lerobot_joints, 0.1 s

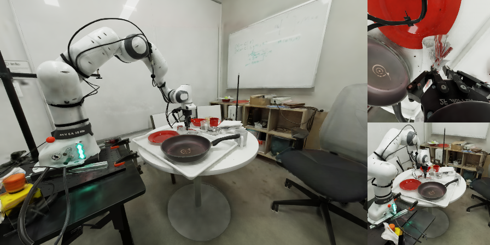R joints 9 51 1 -92 -3 144 62, 669 126 69, 0 0 -100, 75 66 0, 29. Camera 116 -710 414, 50 82 -28, 84 -54 -5
{"j1.pos": 9.5, "j2.pos": 51.4, "j3.pos": 1.3, "j4.pos": -92.3, "j5.pos": -2.6, "j6.pos": 144.2, "j7.pos": 62.0, "grip.pos": 33}

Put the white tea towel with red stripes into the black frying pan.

{"j1.pos": 9.2, "j2.pos": 46.7, "j3.pos": 1.5, "j4.pos": -93.9, "j5.pos": -2.4, "j6.pos": 140.1, "j7.pos": 61.7, "grip.pos": 0}
